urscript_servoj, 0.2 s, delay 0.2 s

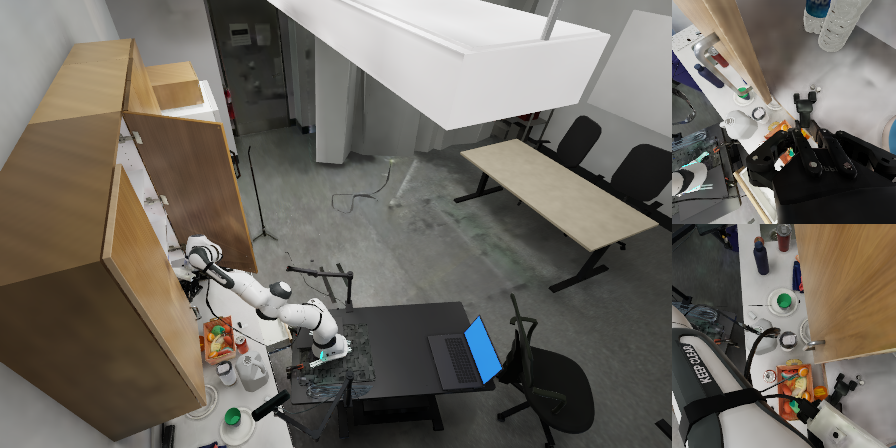R joints 27 45 -92 -56 88 62 93, 676 -30 543, 23 51 -83, 91 -42 -1, 24. Camera -3 1060 2001, -6 -74 -67, -100 8 0
servoj([0.4702, 0.7807, -1.6027, -0.9790, 1.5307, 1.0894, 1.6282])
rq_move(186)

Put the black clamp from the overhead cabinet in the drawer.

servoj([0.4614, 0.7638, -1.5761, -0.9700, 1.5750, 1.1257, 1.6625])
